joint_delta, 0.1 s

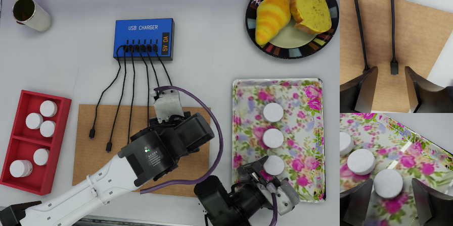R joints 31 77 15 -2 70 64, 236 -337 35, 61 -72 -32, -77 -64 -2, 65. L joints -56 142 127 -66 -17 -67, 302 -105 28, 33 3 -95, 22 -98 4, 43. Camera 300 -206 705, 11 19 -98, 2 -98 -19

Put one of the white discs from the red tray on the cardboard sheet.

R568414546238522659501 L519422449530512582501
